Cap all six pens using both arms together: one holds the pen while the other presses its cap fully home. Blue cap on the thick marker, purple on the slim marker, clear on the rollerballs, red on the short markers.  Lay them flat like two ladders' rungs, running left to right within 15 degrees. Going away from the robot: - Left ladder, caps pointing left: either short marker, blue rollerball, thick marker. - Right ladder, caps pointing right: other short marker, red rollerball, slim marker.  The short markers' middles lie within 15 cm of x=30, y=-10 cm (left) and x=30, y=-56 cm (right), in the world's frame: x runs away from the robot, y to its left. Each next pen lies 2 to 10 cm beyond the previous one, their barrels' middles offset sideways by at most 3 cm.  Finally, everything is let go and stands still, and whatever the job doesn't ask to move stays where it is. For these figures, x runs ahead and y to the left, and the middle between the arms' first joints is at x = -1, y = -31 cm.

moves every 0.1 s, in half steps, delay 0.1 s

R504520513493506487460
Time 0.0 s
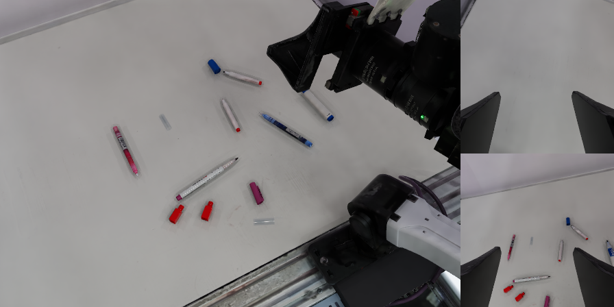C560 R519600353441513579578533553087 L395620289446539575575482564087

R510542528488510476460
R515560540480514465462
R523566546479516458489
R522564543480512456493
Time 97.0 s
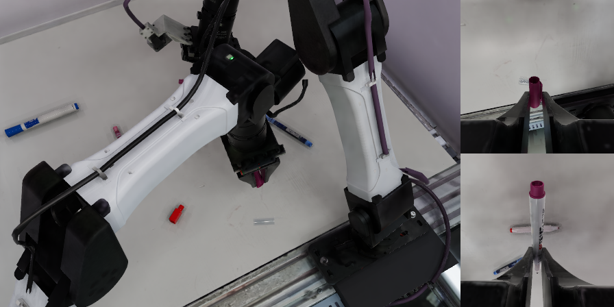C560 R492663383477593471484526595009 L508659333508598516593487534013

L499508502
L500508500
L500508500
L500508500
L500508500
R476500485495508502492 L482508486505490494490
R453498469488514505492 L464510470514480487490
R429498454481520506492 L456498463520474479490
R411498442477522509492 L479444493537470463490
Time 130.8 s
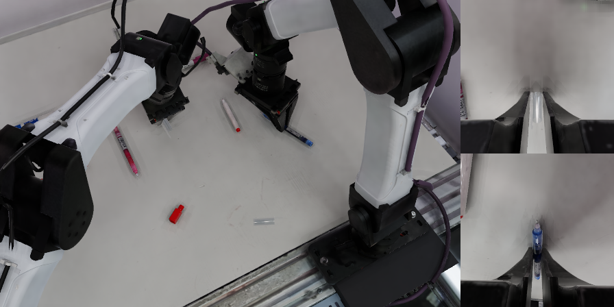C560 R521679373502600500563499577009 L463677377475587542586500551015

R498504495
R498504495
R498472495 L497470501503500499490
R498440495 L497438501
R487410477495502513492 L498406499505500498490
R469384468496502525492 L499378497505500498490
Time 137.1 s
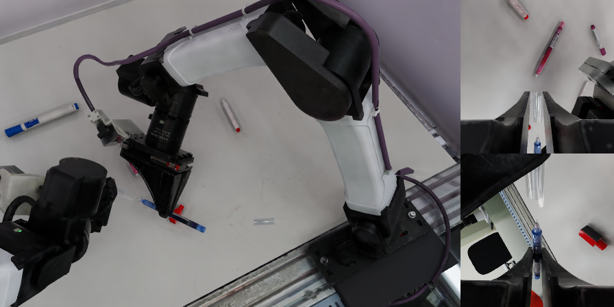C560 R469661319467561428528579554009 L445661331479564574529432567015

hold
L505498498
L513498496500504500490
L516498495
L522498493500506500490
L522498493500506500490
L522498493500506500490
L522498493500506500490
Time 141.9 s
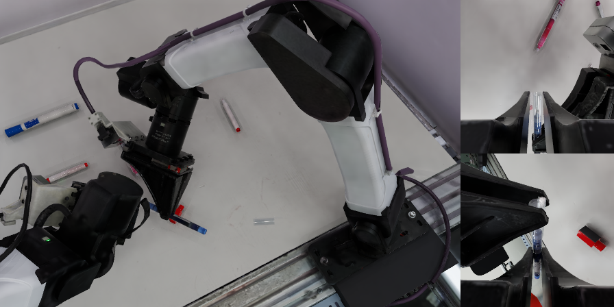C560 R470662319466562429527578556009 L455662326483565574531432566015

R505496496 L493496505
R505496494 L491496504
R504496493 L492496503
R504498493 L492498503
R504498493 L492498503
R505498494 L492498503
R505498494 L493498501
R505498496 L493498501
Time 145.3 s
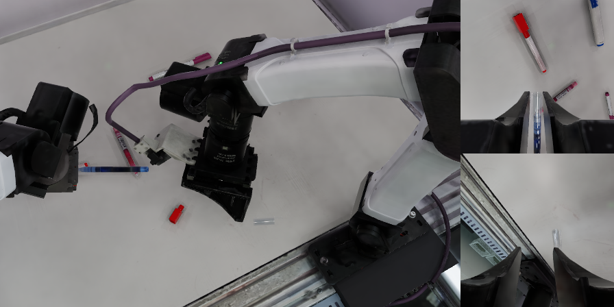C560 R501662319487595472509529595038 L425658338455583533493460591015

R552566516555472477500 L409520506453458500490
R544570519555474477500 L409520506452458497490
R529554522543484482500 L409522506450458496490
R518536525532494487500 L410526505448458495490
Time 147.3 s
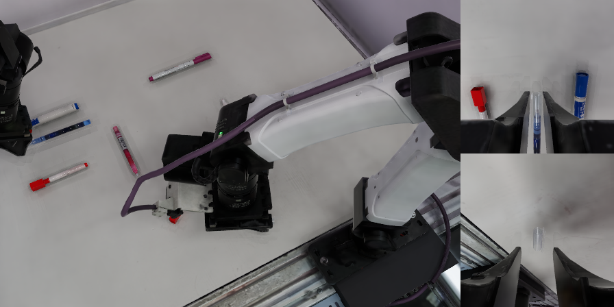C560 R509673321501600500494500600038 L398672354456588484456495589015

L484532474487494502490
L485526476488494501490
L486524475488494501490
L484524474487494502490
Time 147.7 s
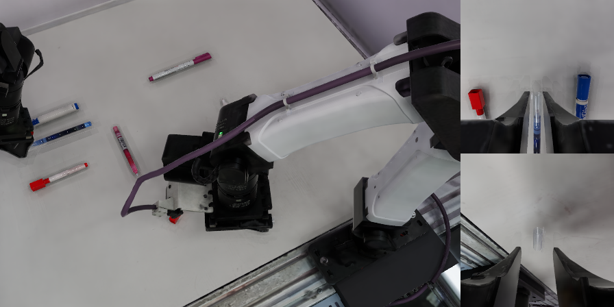C560 R509673321501600500494500600038 L397674354456588484456495589015

L486522475488494501490
L491516479490496502490
L495504484493498501490
L498496490
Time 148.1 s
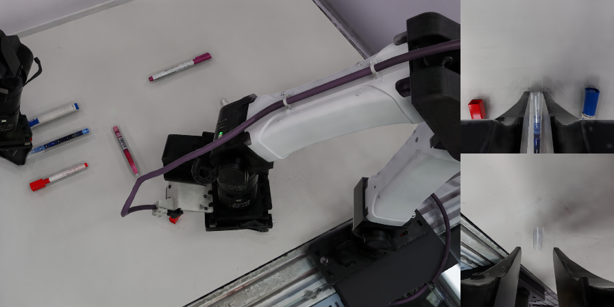C560 R509673321501600500494500600038 L396677351457588479453498588015

L501494494
L499494497
L500494500
L499494502
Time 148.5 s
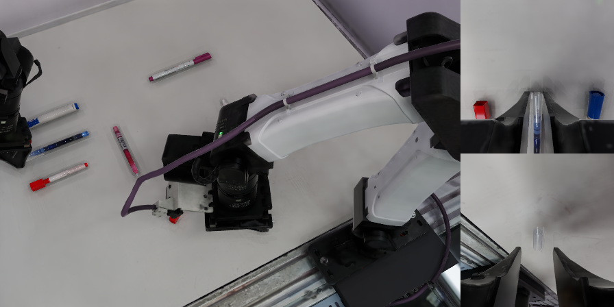C560 R509673321501600500494500600038 L396677350457587477453500588015

L499496502
L498496504
L498496504
L498496504
L498496504
L498496504
L500496504
L500496504
L500496504
L501496503
L501496503
L501496503
L501496503502500501520
L501496503502500501520
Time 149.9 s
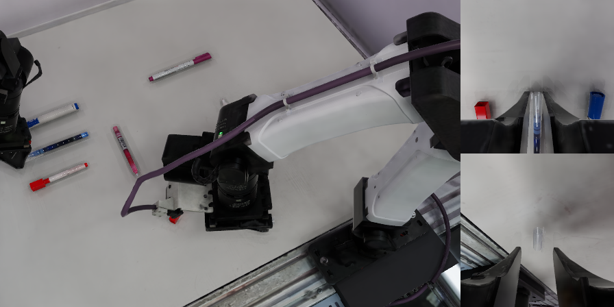C560 R509673321501600500494500600038 L396677350457587477453500588015

L501496503502500501518
L501496503
L501496503
L499498502
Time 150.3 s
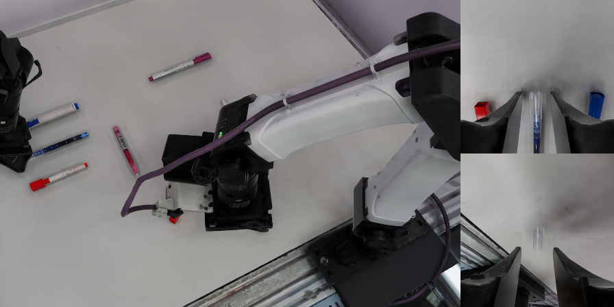C560 R509673321501600500494500600038 L395677350456587477453500588033

L498496504
L499464502
L501430503
L514414503503512495500
L527408500501524489500
L543430491495536484500
L560448493491546477500
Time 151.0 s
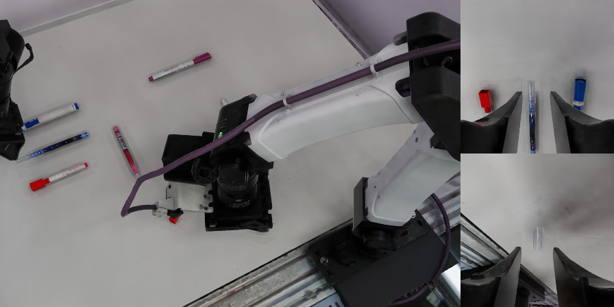C560 R509673321501600500494500600038 L396666352456588482457497590033

L575466499489554474500
L582478502488558471500
L583482505488558471500
L580482506491558470500
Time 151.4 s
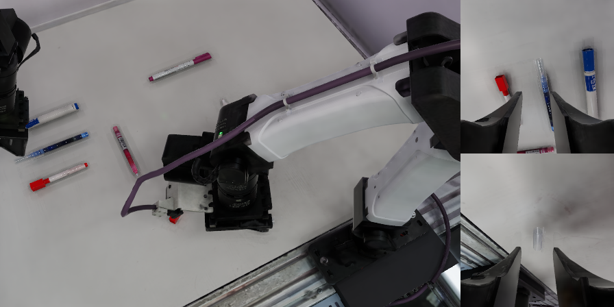C560 R509673321501600500494500600038 L404663352460591487480506598033

L580484506491558470500
L581490504488560471500
L581490509491560470500
L582494511490560472500
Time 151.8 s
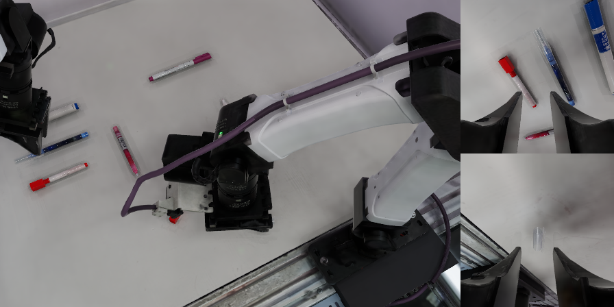C560 R509673321501600500494500600038 L414661353466594492505510599033

L581506504488560471500
L580518501485560472500
L582532498483560473500
L582538502484560474500
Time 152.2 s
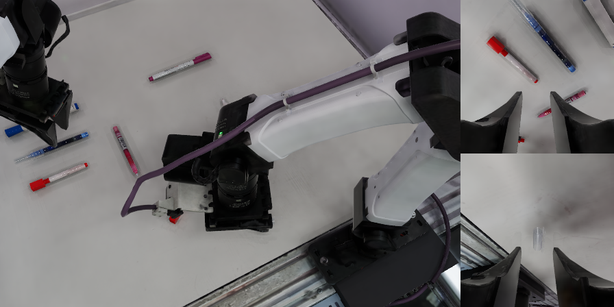C560 R509673321501600500494500600038 L423659354474597498531510595033

L582540502486562475500
L582540502487562473500
L582540507490562472500
L581540513492562471500
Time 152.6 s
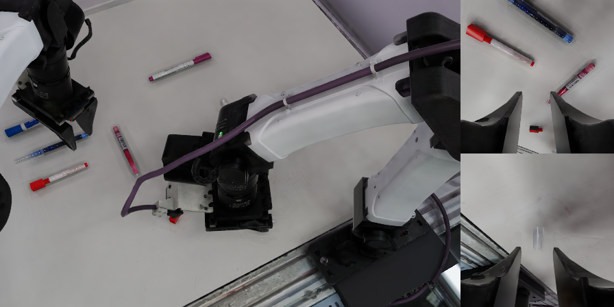C560 R509673321501600500494500600038 L432661353482598498555512582033

L578544511493558474500
L571544510495554475500
L562542510496546478500
L548534512497534480500
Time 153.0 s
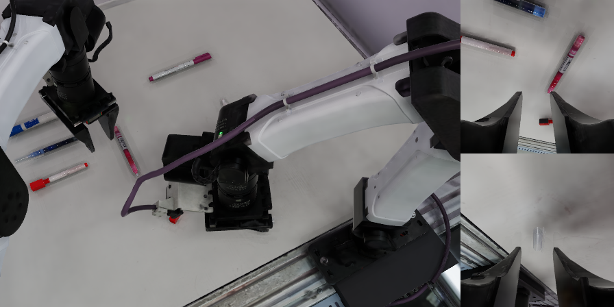C560 R509673321501600500494500600038 L440664354489599499574508567033

L539536511498528483500
L536538510497526485500
L537540508497526485500
L537542506497524485500
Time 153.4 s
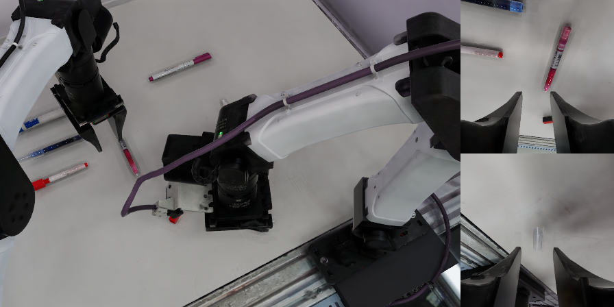C560 R509673321501600500494501600038 L442665355493600500580506560033

L539544507497524485500
L537544506497524485500
L534544504496522487500
L530542502495516488500
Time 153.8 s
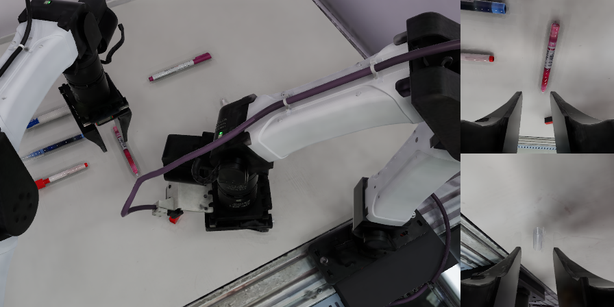C560 R509673321501600500494501600038 L444667355495600501585503553033

L527538500495512488500
L525534500497510489500
L522532500496508491500
L523532499496508491500
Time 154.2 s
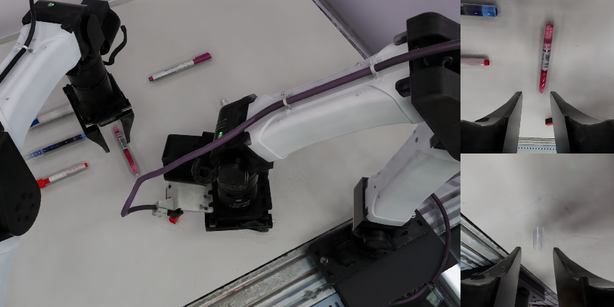C560 R509673321501600500494501600038 L445668356496600501586502551033

L521526499496506491500
L516520499497504494500
L507512499
hold
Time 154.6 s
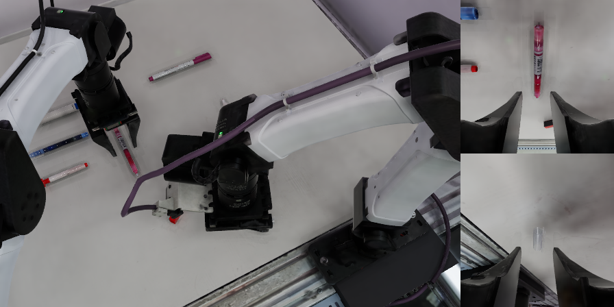C560 R509673321501600500494501600038 L448672355500600499587500549033

hold
L497496501
L496496498
L498496499
L498496499
L498496499
L498496499
L498496499
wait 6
L498496499
L499496502
L499496502
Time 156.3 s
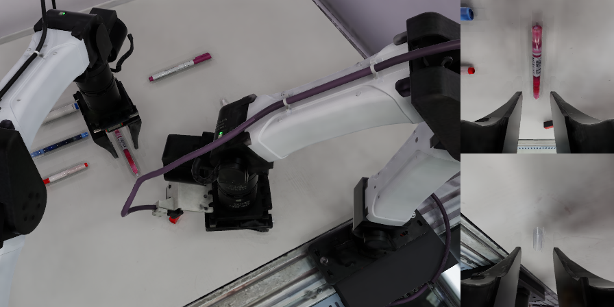C560 R509673321501600500494501600038 L448672355500600499587500549033

L499494502
L500494504
R500510500 L501506503
R498520499500502500500 L501516503502502501500
R498526499 L502524501
R494526499 L501522503
R487522500502504505500 L503520506504504500500
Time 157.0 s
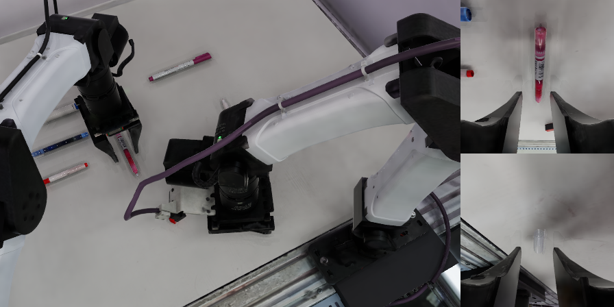C560 R510675321504600499494501600038 L448676354500600497587501548033

R484514501502504505500 L503510506505504498500
R486512502502504505500 L504506509505504498500
R488512501502504505500 L503504508505504498500
R490512502502504505500 L504502509505504498500
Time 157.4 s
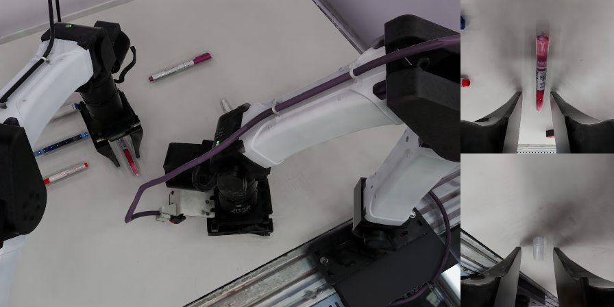C560 R510677321503600499494501600038 L448678354500600497587501548033

R491512500 L503502506
R491512500 L503502506
R490510502 L502504505
R491508500 L503502504
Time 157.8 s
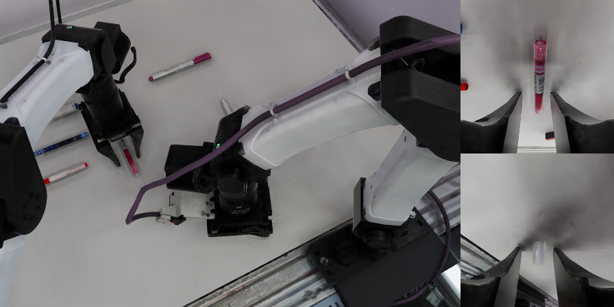C560 R510679321503600499494501600038 L448679354500600498588501548033

R491506500 L503502504
R491504500 L503502504
R491504500 L503502504
R491504500 L503502504
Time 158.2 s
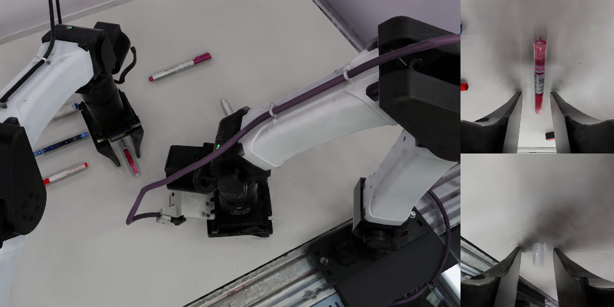C560 R510679321503600499494501600038 L448679354500600498588501548033

R491504500 L503502504
R493504501 L503502504
R493504501 L503502504
R493504501 L503502504
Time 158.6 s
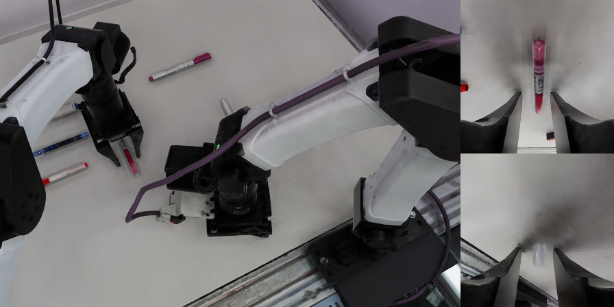C560 R510679321503600500496500600038 L448679354501600498588500547033

R493504501 L503502504
R493504501 L503502504
R493504501 L503502504
R493504501 L503502504
R493504501 L503502504
R493504501 L503502504
R493504501
R493504501
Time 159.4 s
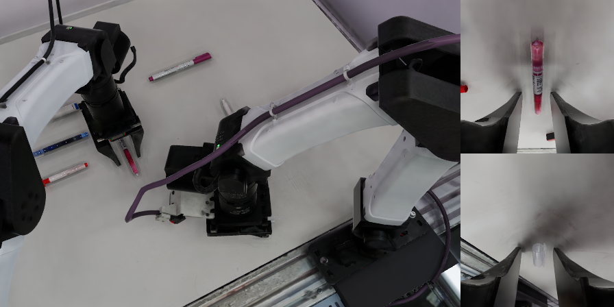C560 R510679321503600500496500600038 L448679355501600499588499547033

R493504501
R493504501
R493504501
R493504501
R493504501
R493504501
R493504501
R493504501
R493504501 L499506497
R493504501 L499510497
R493504501 L499508497
R493504501 L499508497
R493504501 L499508497
R493504501 L499508497
R493504501 L499508497
R493504501 L499508497
R493504501 L499508497
R493504501 L499508497
R491496500 L499508497
R488488501 L499508497
R485490499 L499508497
R482492500 L499508497
R482498500 L499508497
R482504500 L499508497
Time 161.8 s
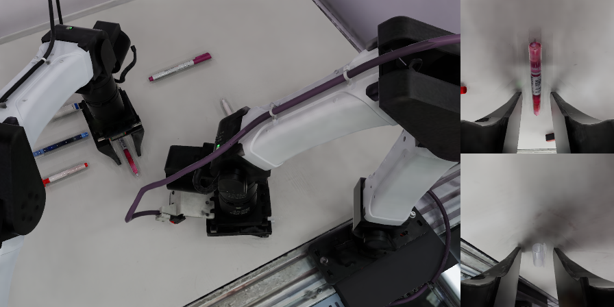C560 R510679321503600500496500600038 L448679355501600500588499547033

R482504500 L499508497
R482504500 L499508497
R482504500 L499508497
R484504501 L499508497
R482504500 L499508497
R482504500 L499508497
R482504500 L499508497
R482504500 L499508497
R482504500500498504462 L499508497499500502467
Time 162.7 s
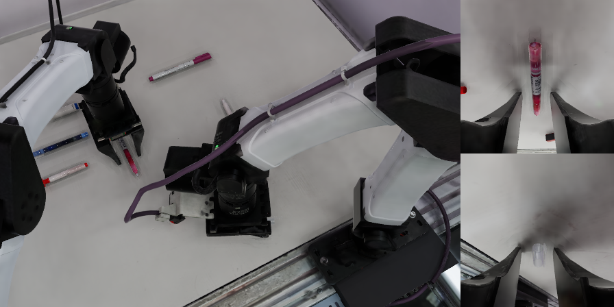C560 R510679321504600500496500600038 L448679355501600500588499547033

R482504500500498504462 L499508497499500502467
R483504498498498504474 L496508495498498504478
R486504497497496505487 L494502495496498503493
R486504497497496505487 L494502495496498503493
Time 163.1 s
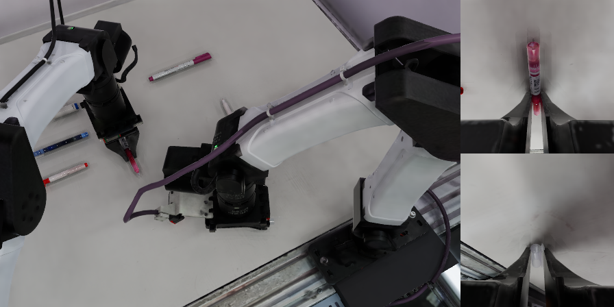C560 R509679321504600501497499600014 L449679356502600501588498547009

R486504497497496505487 L494502495496498503493
R486504497 L494502495
R486504497 L494502495
R486504497 L494502495
R486504497 L494502495
R486504497 L494502495
R486504497 L494502495
R486504497 L494502495
R486504497 L493502496
R486504497 L495476497
R486504497 L495448497
R486504497 L495422497
R486504497 L496402498
R486472497 L490404484504512502493
R486440497 L485418468504524502493
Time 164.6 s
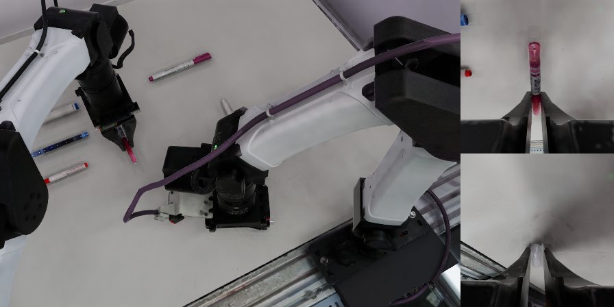C560 R509679321504600501497499600014 L449668358501600503588497547009

R484418510492508507490 L477436449507538504493
R483398523485520510490 L476422451519550503493
R489408537480532512490 L474412464531556501493
R502426548477538510490 L477412483541560499493
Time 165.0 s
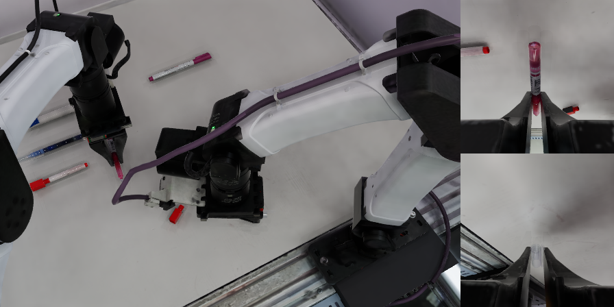C560 R505670325497600498506502600014 L445666345498600497595503532009

R504444549472538510490 L480430487543562500493
R495450549471536512490 L480450483539564503493
R478454556471536516490 L483460480537564506493
R466460557470534518490 L487460482537564506493
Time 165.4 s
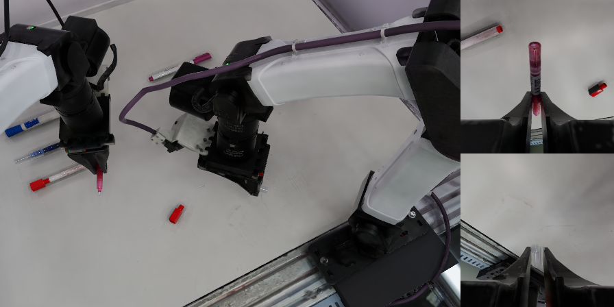C560 R505664334491599488530514594014 L441662337499600508600501506009

R447468554467528521490 L493458487539560507493
R434470549465524524490 L496458491537558506493
R435472534470514523490 L499460502534548504493
R457472514477506517490 L503464499533548506493
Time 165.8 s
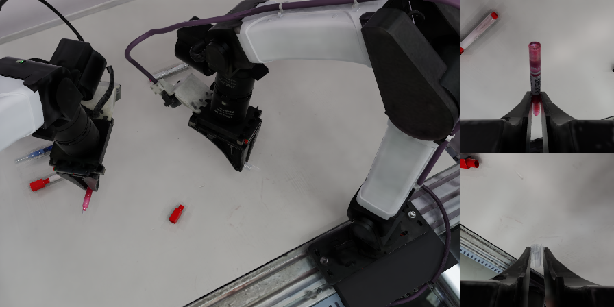C560 R497663344481595477544529585014 L440660330499598518598504481009

R477472497486500513490 L505468494532552508493
R457472496481500515490 L509472487529552509493
R431474502475500518490 L514466491529550509493
R408476508468502522490 L514466503530544507493
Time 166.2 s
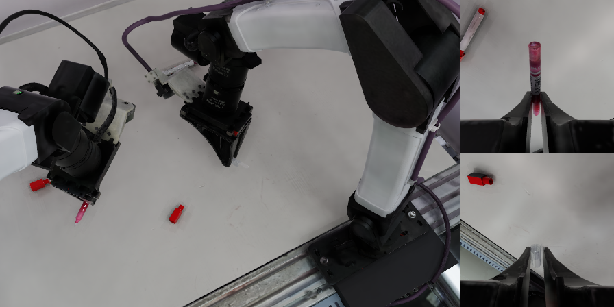C560 R492663345476593471544537582014 L441660325500597525591510460009

R401478496464500522490 L516470504529542506493
R402474480462500521490 L517472502529542506493
R401470473460498520490 L519472503527542505493
R401470460459496519490 L521470504527542505493
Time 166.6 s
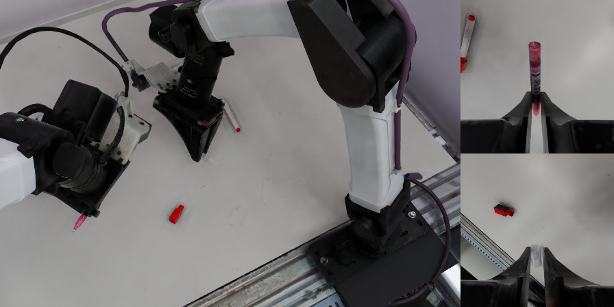C560 R478664347469586459541551575014 L443661321501595531582517445009

R403470449455494517490 L524470506529542506493
R409468446454494514490 L524472506526540507493
R412466440452494513490 L527474505526542507493
R414464435453494512490 L528472508526542507493
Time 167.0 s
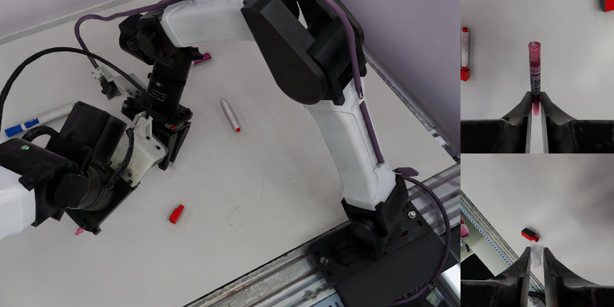C560 R464666342466576444536565567014 L446660318503593535569523432009

R424464433456494511490 L527474509527540505493
R441462422465488507490 L532472508529544506493
R457462414472484506490 L537472506530548507493
R474460432480488503490 L542472506533552510493
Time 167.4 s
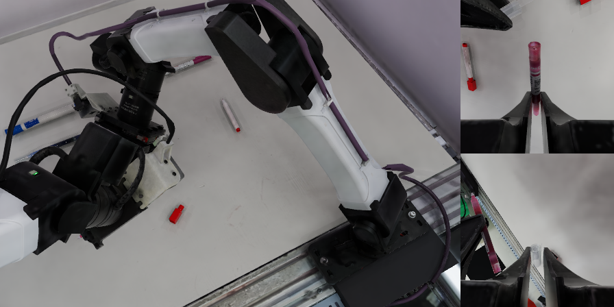C560 R454667333468567433531574559014 L449661315506591540554531421009

R485460456485492503490 L546474506533556510493
R491464482487498502490 L548472512535556511493
R494466495489500503490 L549472514535554511493
R495468497491502504490 L551470515536554510493
